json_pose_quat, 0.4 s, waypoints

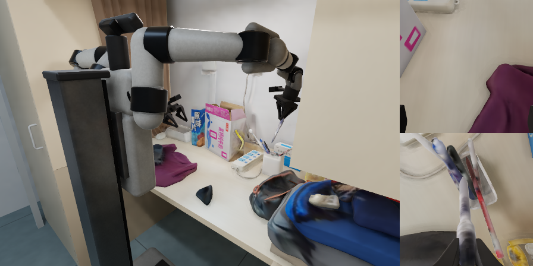R 513 -323 286, 9 23 -97, 89 -46 -3, 10. L 344 114 215, 19 -76 -63, -98 -13 -15, 76. Camera -359 -616 526, 71 61 -34, 65 -76 0
{"right": {"position": [0.513, -0.323, 0.286], "rotation": [0.076, -0.850, -0.512, -0.099], "gripper": 0.010}, "left": {"position": [0.344, 0.114, 0.215], "rotation": [0.232, 0.656, -0.618, 0.365], "gripper": 0.076}}

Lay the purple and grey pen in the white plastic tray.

{"right": {"position": [0.468, -0.213, 0.291], "rotation": [0.092, -0.848, -0.512, -0.103], "gripper": 0.000}, "left": {"position": [0.362, 0.069, 0.226], "rotation": [0.334, 0.585, -0.524, 0.521], "gripper": 0.043}}
